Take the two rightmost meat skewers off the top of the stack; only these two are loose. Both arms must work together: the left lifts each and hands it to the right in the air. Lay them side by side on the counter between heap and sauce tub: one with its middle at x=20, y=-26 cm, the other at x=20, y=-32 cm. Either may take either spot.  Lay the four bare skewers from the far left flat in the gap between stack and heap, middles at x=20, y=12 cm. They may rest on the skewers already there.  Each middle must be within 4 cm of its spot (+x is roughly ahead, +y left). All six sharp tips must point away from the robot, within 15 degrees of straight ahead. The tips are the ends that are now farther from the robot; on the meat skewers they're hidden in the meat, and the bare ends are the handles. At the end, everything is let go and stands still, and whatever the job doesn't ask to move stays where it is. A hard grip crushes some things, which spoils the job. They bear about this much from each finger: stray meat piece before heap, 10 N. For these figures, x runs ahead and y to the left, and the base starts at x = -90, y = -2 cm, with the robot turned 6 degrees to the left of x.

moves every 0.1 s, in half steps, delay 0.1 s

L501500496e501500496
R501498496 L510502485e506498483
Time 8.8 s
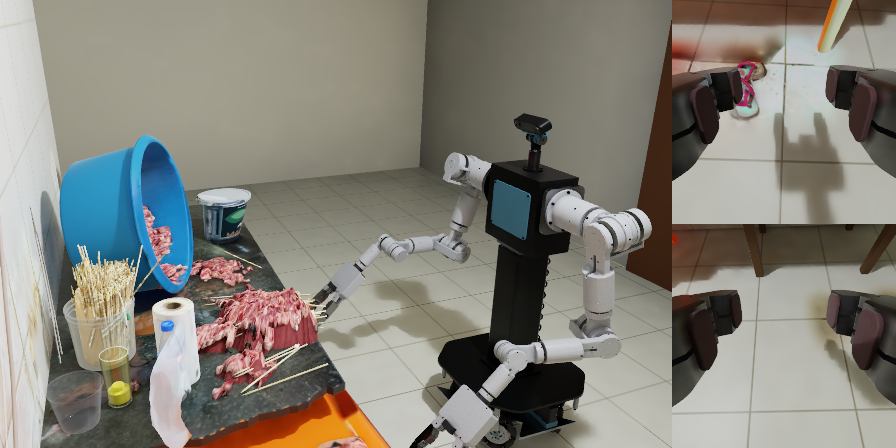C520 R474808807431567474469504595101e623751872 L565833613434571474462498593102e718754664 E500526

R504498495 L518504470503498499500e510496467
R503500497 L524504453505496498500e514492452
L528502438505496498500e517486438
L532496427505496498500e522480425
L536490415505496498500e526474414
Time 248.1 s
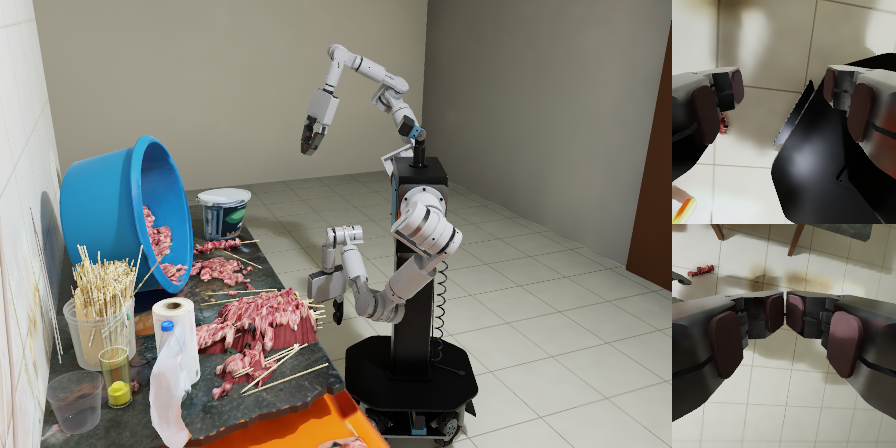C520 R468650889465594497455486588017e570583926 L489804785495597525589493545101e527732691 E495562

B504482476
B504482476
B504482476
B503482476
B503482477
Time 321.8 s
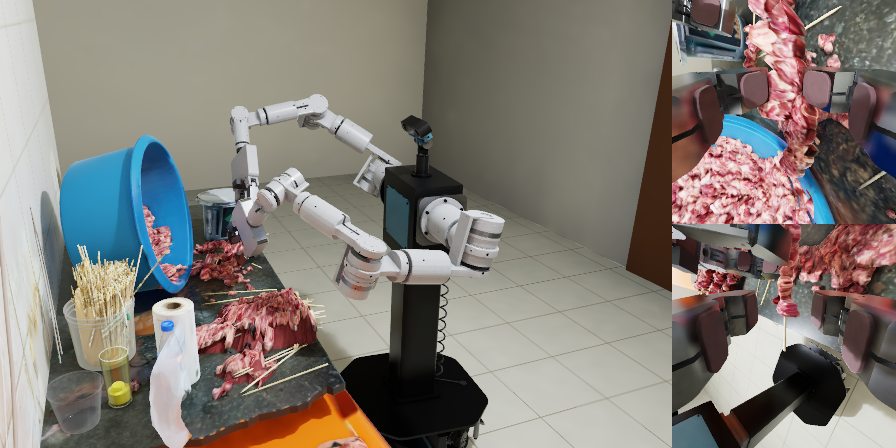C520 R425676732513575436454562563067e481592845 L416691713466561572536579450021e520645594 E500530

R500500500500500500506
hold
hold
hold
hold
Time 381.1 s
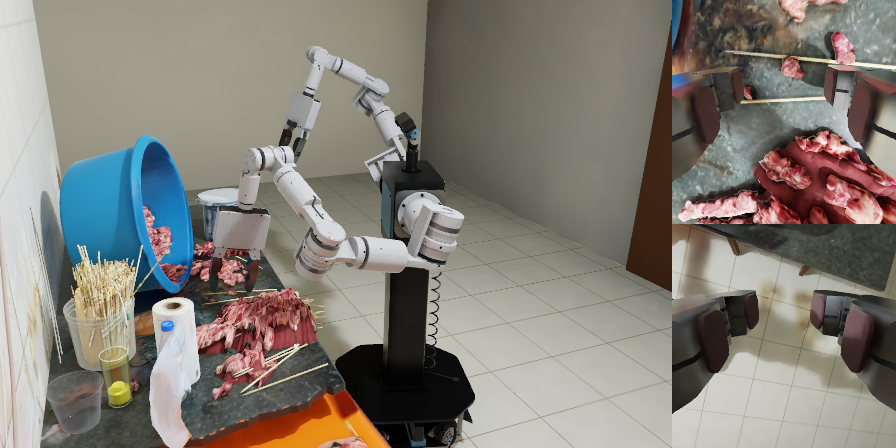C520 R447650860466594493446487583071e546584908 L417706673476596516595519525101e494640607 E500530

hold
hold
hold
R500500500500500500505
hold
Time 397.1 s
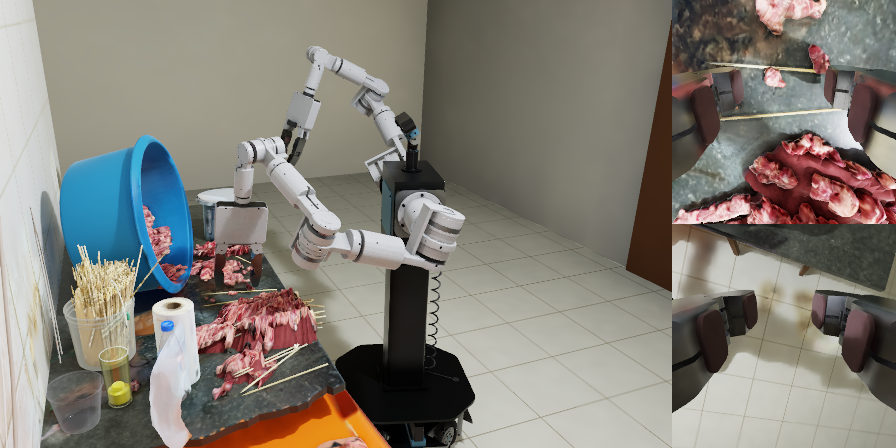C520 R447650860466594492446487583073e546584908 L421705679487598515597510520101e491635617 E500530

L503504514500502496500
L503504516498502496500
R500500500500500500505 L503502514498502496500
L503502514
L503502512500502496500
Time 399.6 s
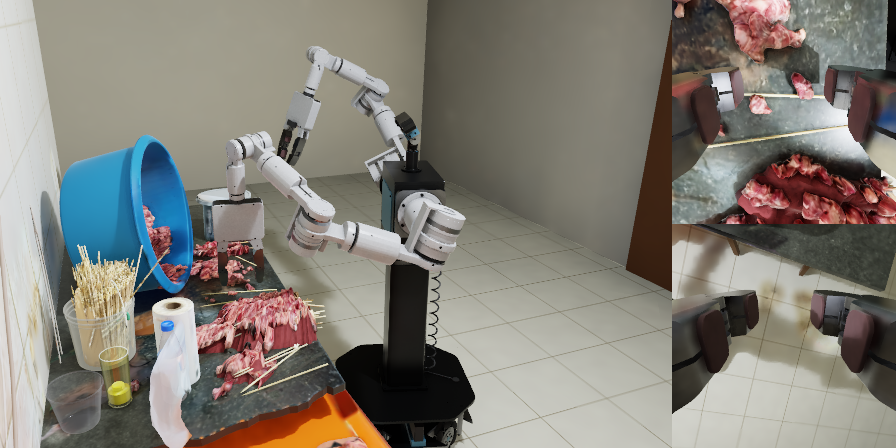C520 R447650860466594492446487583071e546584908 L423707687497599514599501516101e487633633 E500530

hold
hold
hold
R500500500500500500506
hold
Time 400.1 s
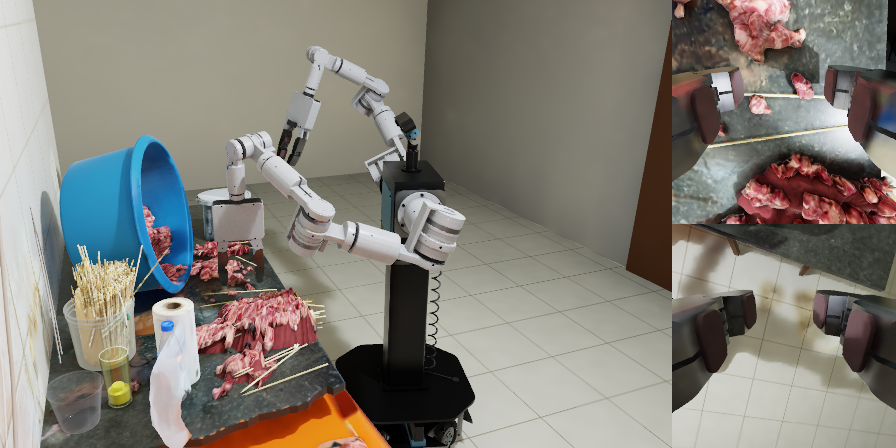C520 R447650860466594492446487583072e546584908 L423707687497599514599501516101e487633633 E500530

hold
hold
hold
hold
hold
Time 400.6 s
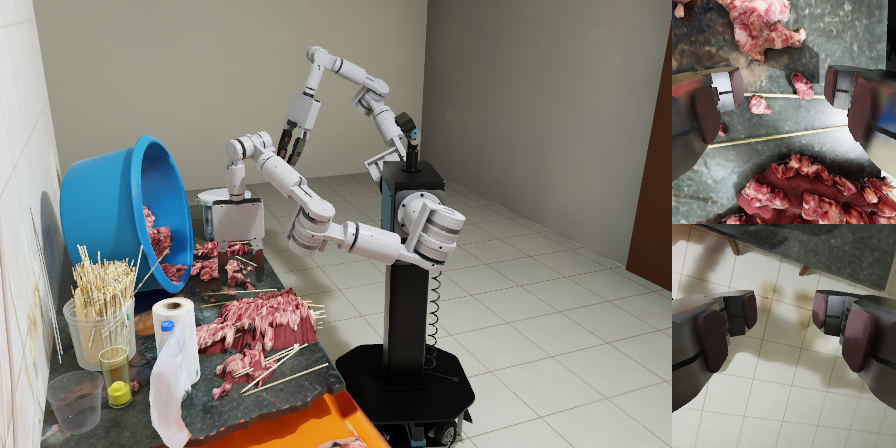C520 R447650860466594492446487583068e546584908 L423707687497599514599501516101e487633633 E500530

R500500500500500500505
hold
hold
hold
R500500500500500500505
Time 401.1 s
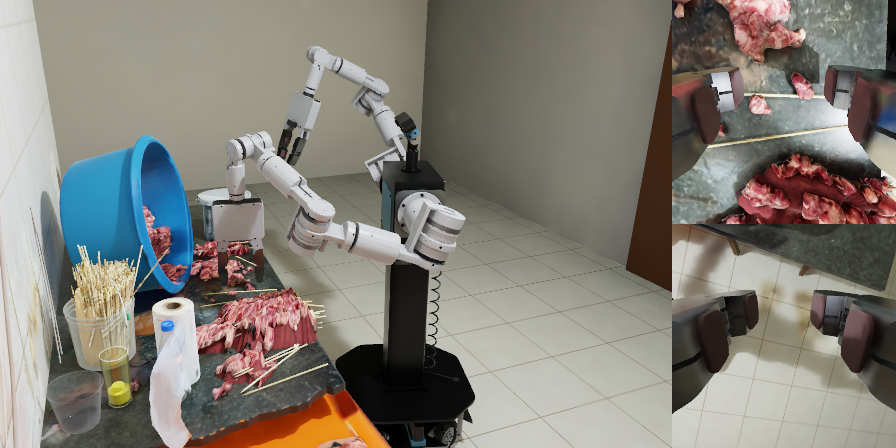C520 R447650860466594492446487583073e546584908 L423707687497599514599501516101e487633633 E500530

hold
hold
hold
R500500500500500500505
hold
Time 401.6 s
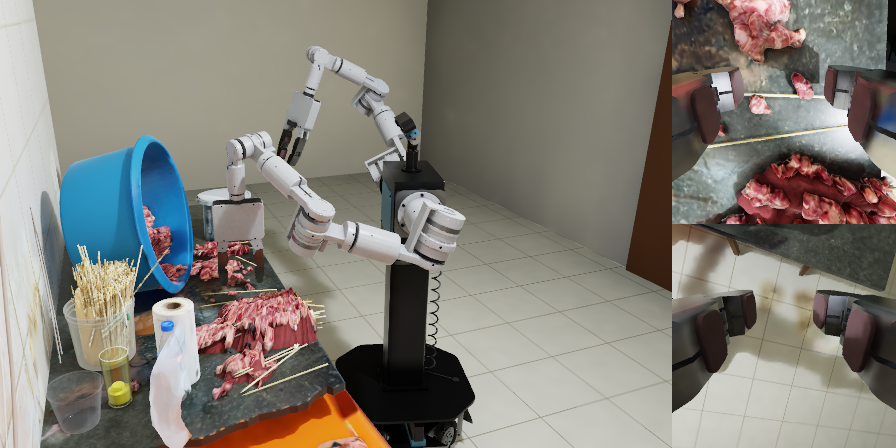C520 R447650860466594492446487583072e546584908 L423707687497599514599501516101e487633633 E500530

hold
hold
hold
hold
hold
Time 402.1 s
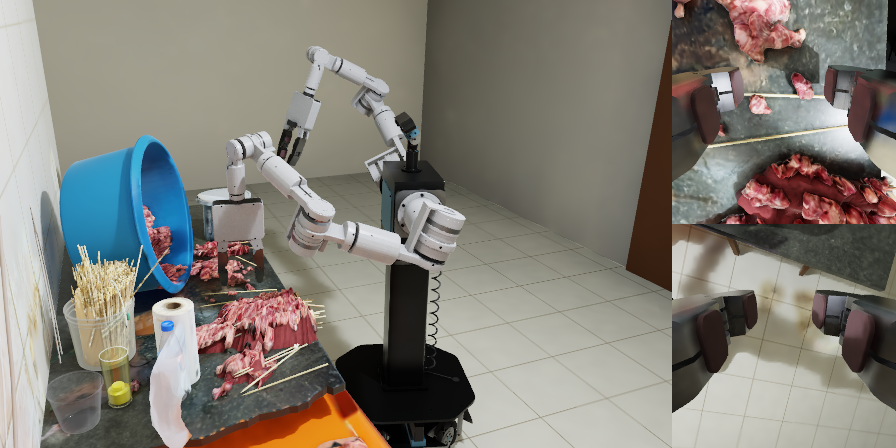C520 R447650860466594492446487583067e546584908 L423707687497599514599501516101e487633633 E500530

R500500500500500500505
hold
hold
hold
R500500500500500500506
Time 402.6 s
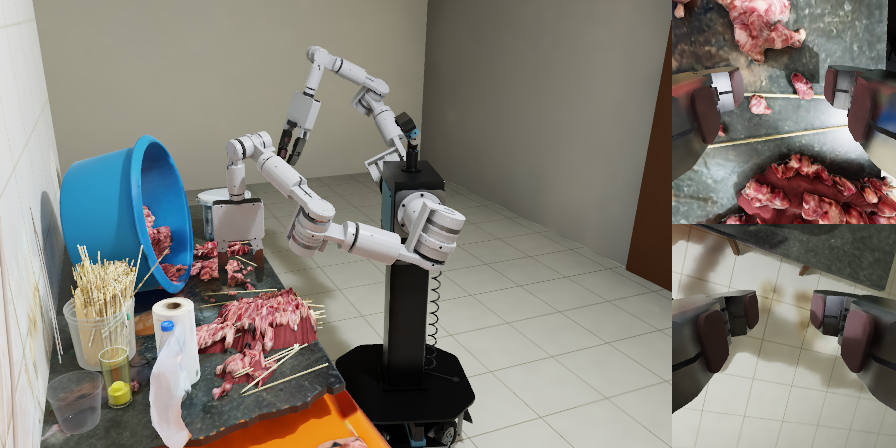C520 R447650860466594492446487583073e546584908 L423707687497599514599501516101e487633633 E500530

hold
hold
hold
hold
hold
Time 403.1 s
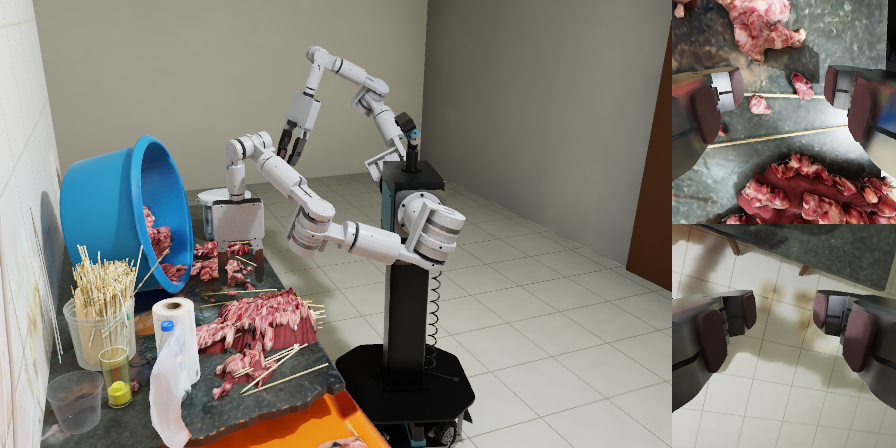C520 R447650860466594492446487583070e546584908 L423707687497599514599501516101e487633633 E500530

hold
R500500500500500500505
hold
hold
hold
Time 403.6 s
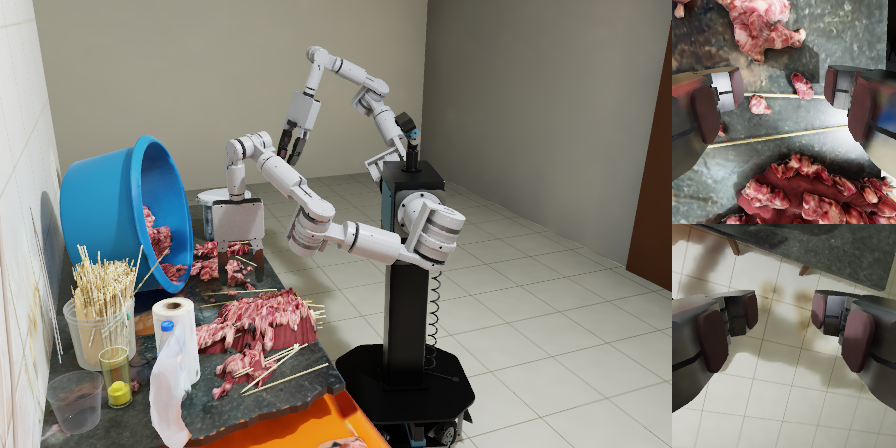C520 R447650860466594492446487583067e546584908 L423707687497599514599501516101e487633633 E500530

R500500500500500500506
hold
hold
hold
hold
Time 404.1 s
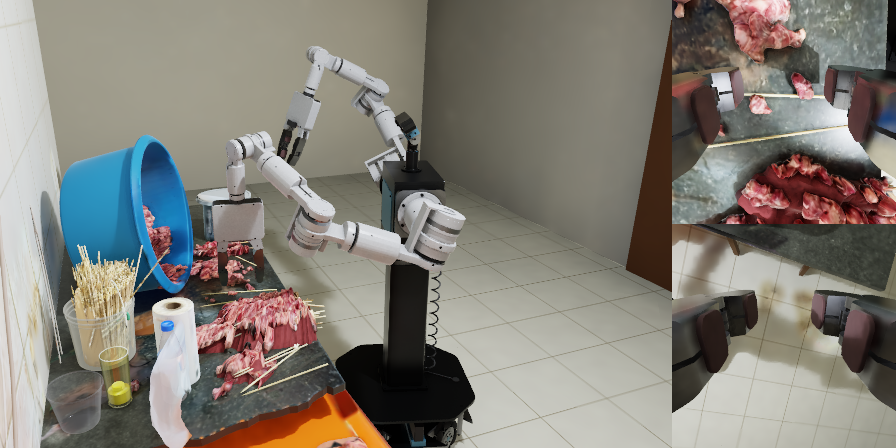C520 R447650860466594492446487583073e546584908 L423707687497599514599501516101e487633633 E500530

hold
hold
R500500500500500500505
hold
hold
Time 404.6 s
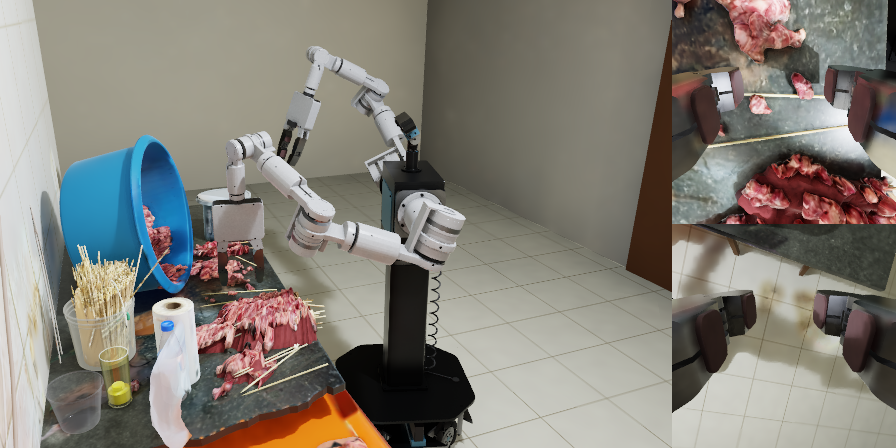C520 R447650860466594492446487583070e546584908 L423707687497599514599501516101e487633633 E500530

hold
R500500500500500500505
hold
hold
hold
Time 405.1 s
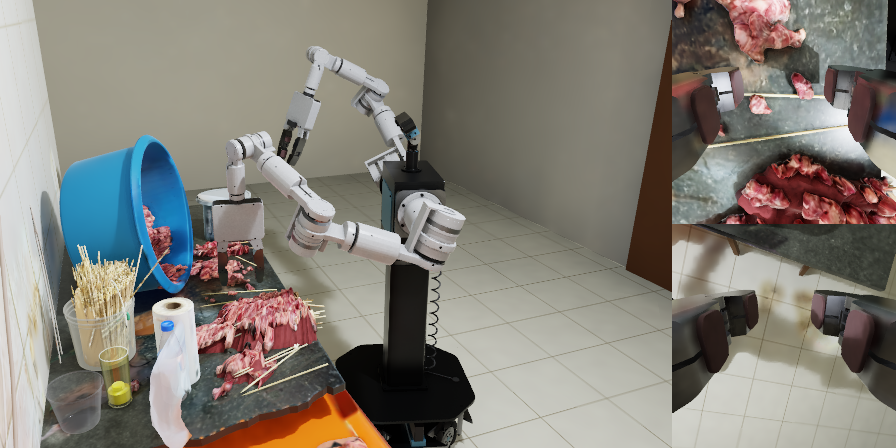C520 R447650860466594492446487583068e546584908 L423707687497599514599501516101e487633633 E500530

R500502500500500500505
hold
hold
hold
hold
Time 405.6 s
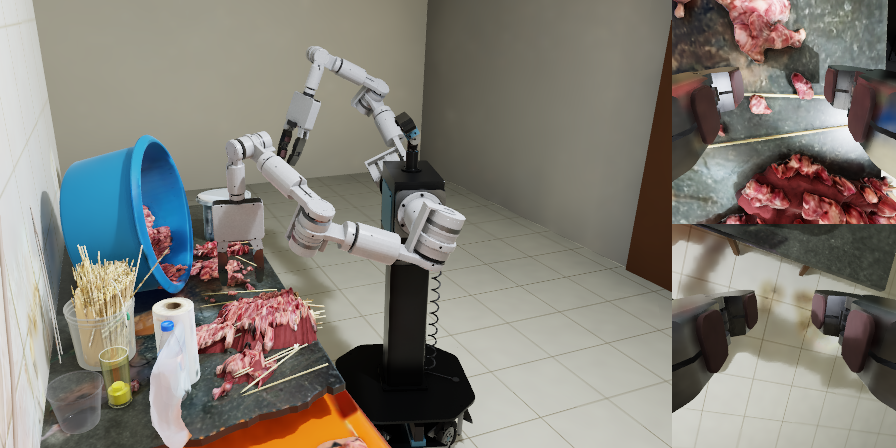C520 R447650860466594492446487583073e546584908 L423707687497599514599501516101e487633633 E500530

hold
hold
L500512502
L498522504
L498524504
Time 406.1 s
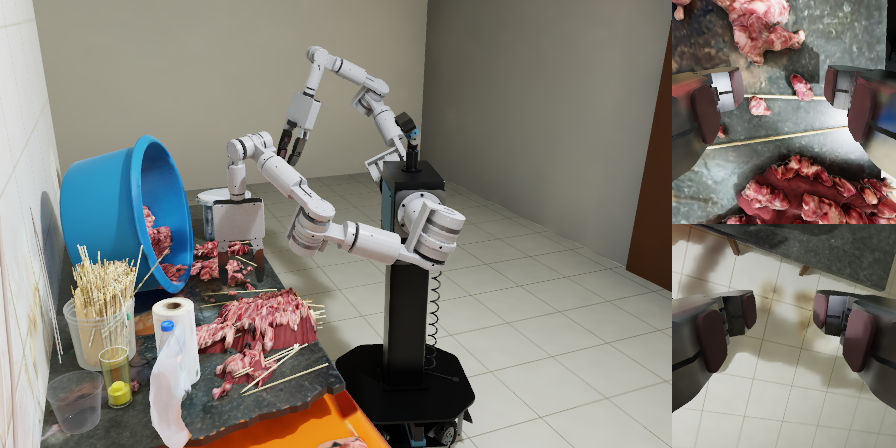C520 R447650860466594492446487583069e546584908 L423709688497599514599501516101e487633632 E500530

L500522502
R500500500500500500506 L500518500
L500516500
L503510492
L503504486
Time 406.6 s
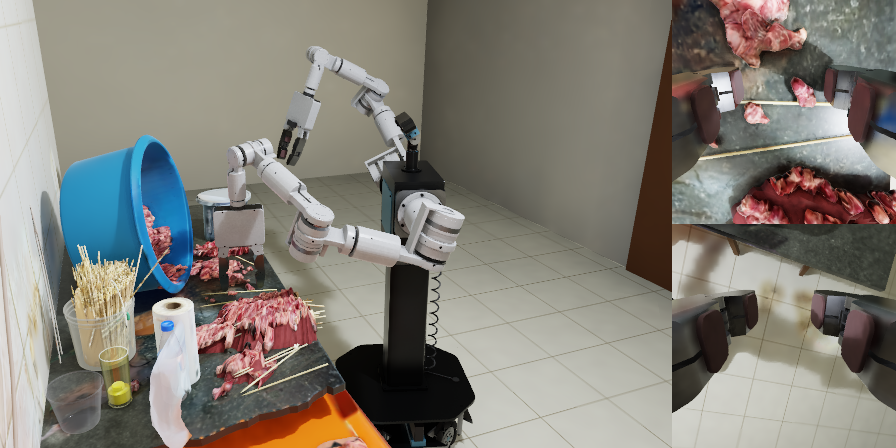C520 R447650860466594492446487583070e546584908 L423713688497599514599501516101e487636630 E500530

L503500486
L503500486
L503500488500498500500
R500500500500500500505 L503500490
L503500492
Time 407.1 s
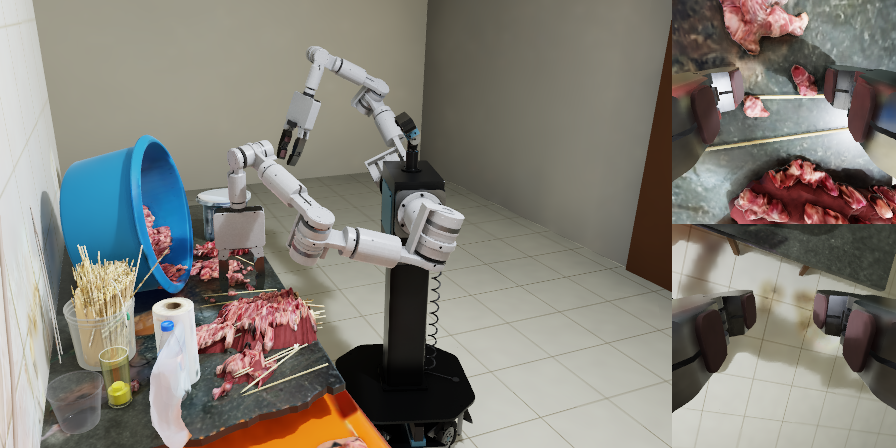C520 R447650860466594492446487583073e546584908 L424713685497599514599501517101e487637627 E500530

L502500494
L502500494
L505500492
L504500494500498500500
L502500494
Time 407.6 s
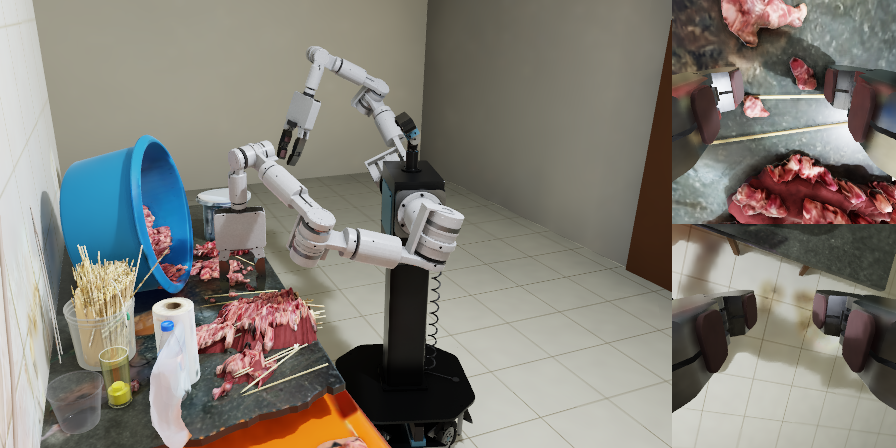C520 R447650860466594492446487583067e546584908 L425713683497599514598501517101e488637625 E500530

R500500500500500500505 L502500496
L502500496
L502500496
L502500496
R500500500500500500505 L502500496
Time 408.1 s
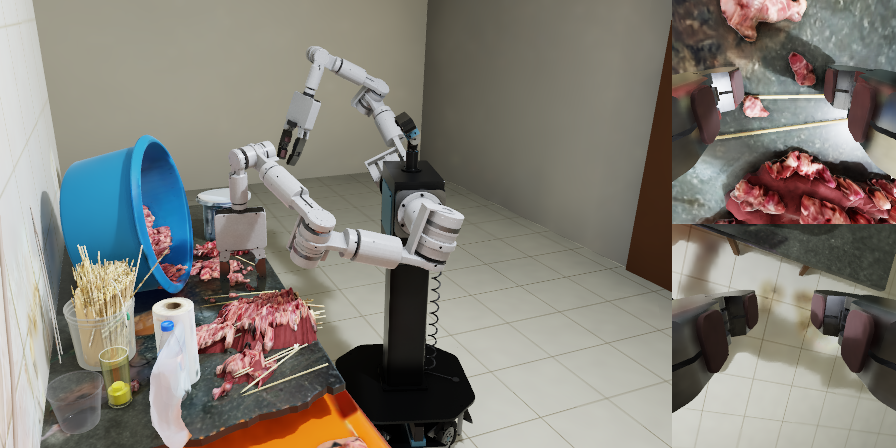C520 R447650860466594492446487583073e546584908 L425713682496599514598501517101e488637624 E500530

L502500494
L502500494
L502500496
L502500496
L502500496500498500500
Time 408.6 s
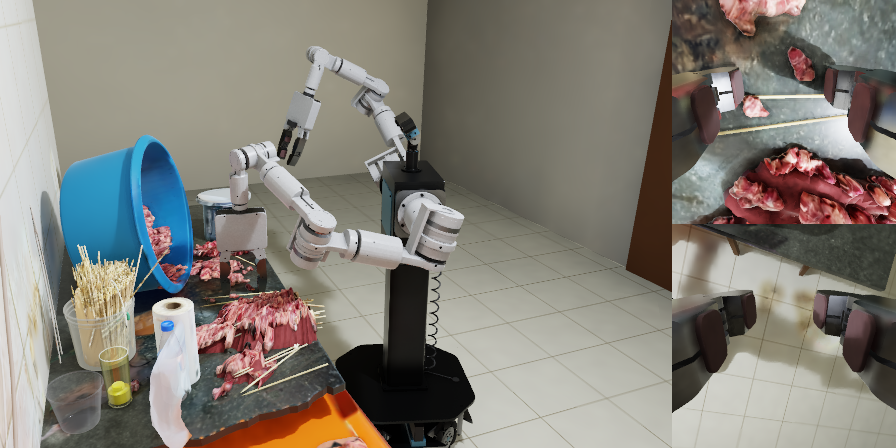C520 R447650860466594492446487583071e546584908 L426713681496599514598501517101e488638623 E500530

hold
R500500500500500500505
hold
hold
hold
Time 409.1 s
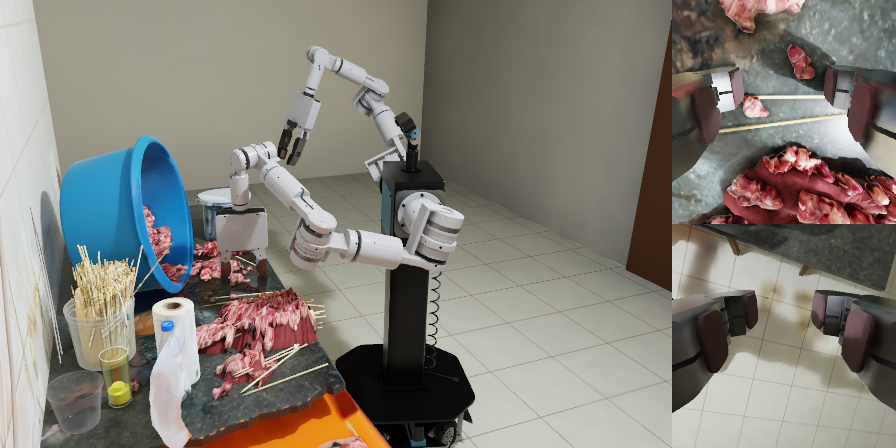C520 R447650860466594492446487583067e546584908 L426713681496599513598501518101e488638622 E500530

R500500500500500500505
hold
hold
hold
R500500500500500500505
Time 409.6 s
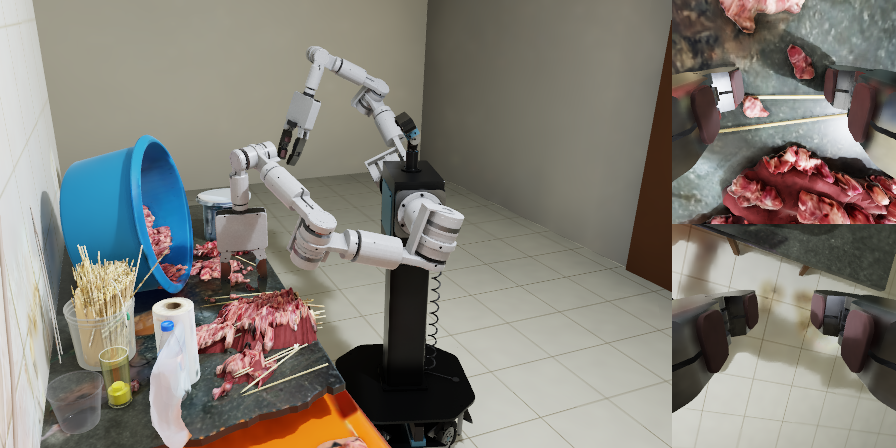C520 R447650860466594492446487583072e546584908 L426713681496599513598501518101e488638622 E500530

hold
hold
hold
hold
hold
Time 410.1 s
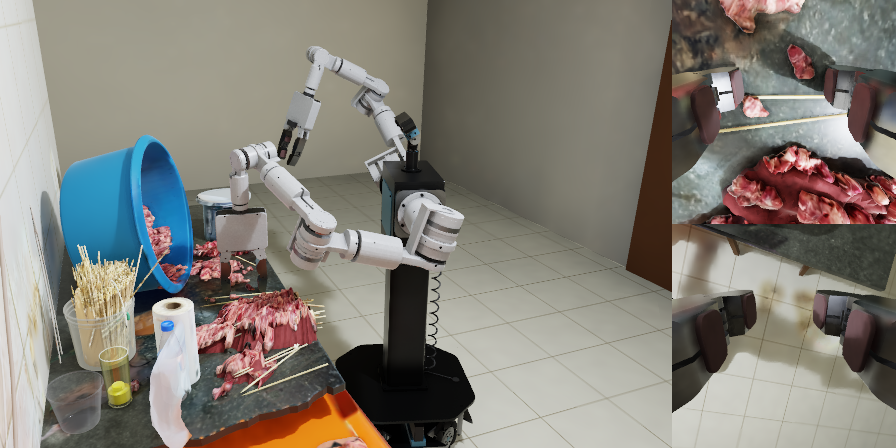C520 R447650860466594492446487583071e546584908 L426713681496599513598501518101e488638622 E500530

hold
R500500500500500500506
hold
hold
hold
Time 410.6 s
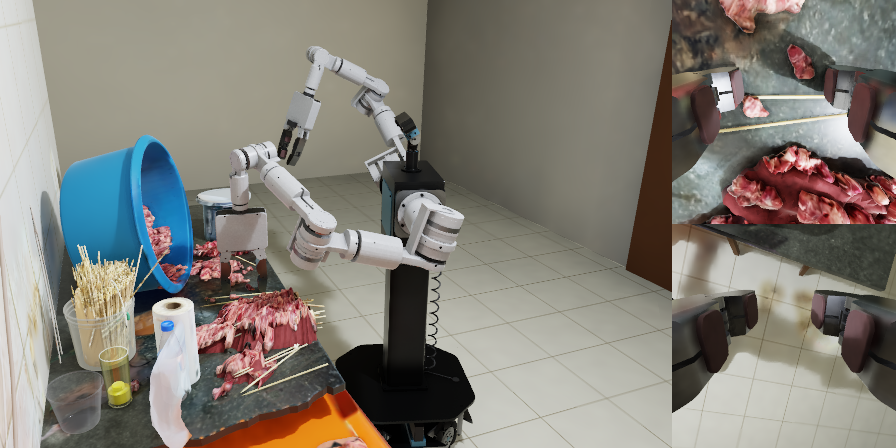C520 R447650860466594492446487583068e546584908 L426713681496599513598501518101e488638622 E500530

R500500500500500500505
hold
hold
hold
hold
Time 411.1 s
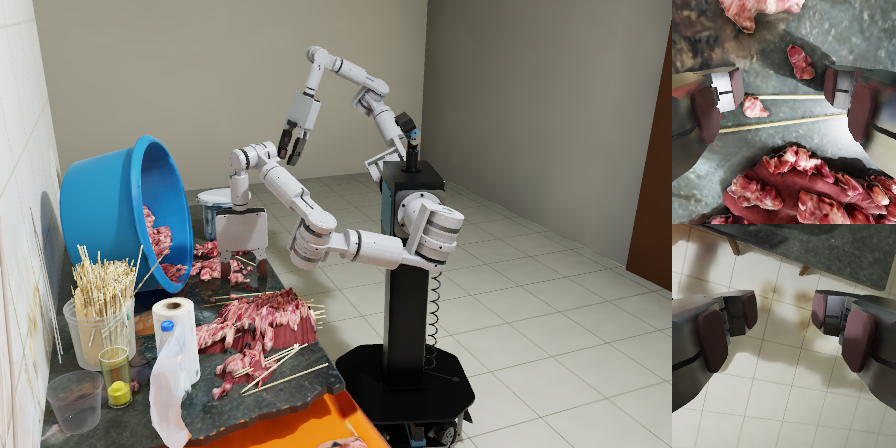C520 R447650860466594492446487583073e546584908 L426713681496599513598501518101e488638622 E500530

hold
hold
hold
hold
hold
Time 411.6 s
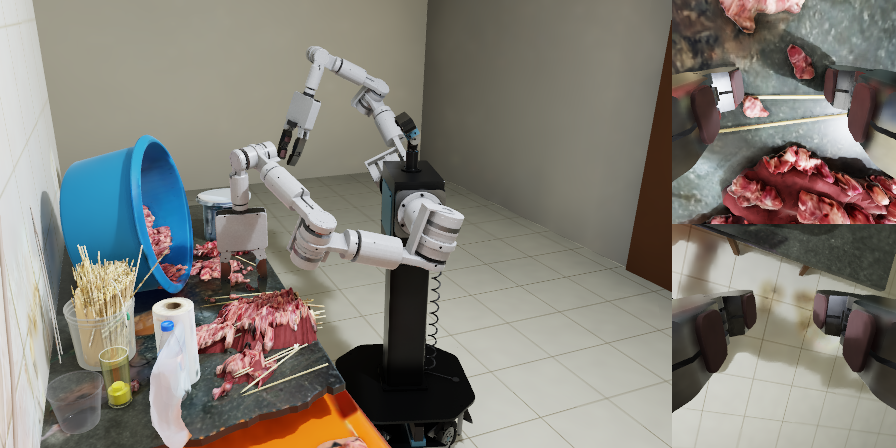C520 R447650860466594492446487583070e546584908 L426713681496599513598501518101e488638622 E500530

hold
R500500500500500500506
hold
hold
hold
